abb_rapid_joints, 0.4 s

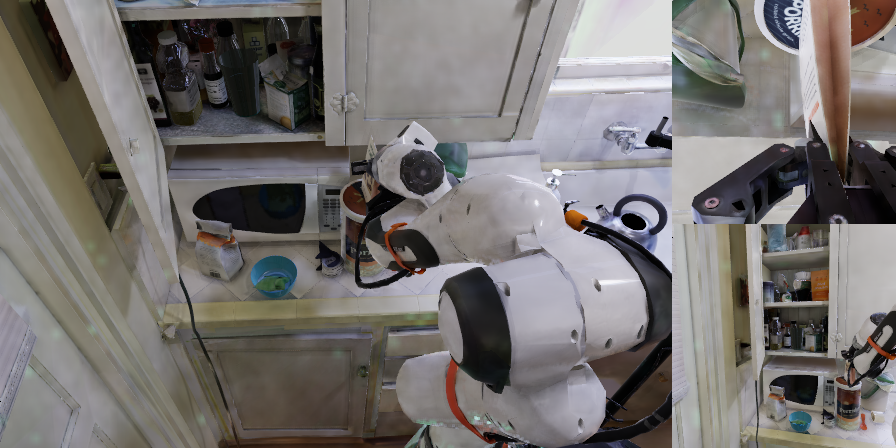R joints -43 -28 8 -160 -24 188 27, 456 -271 356, 64 -47 -61, 59 81 0, 12. Camera -80 400 1077, 48 -49 -73, -71 -70 0
MoveAbsJ [-43.1,-27.7,7.6,-160.3,-23.6,187.6,26.8], vmax, fine, tool0;
g_MoveTo 12.0;

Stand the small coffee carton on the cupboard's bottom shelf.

MoveAbsJ [-36.0,-31.6,1.2,-157.9,-23.6,180.4,25.4], vmax, fine, tool0;
g_MoveTo 12.1;
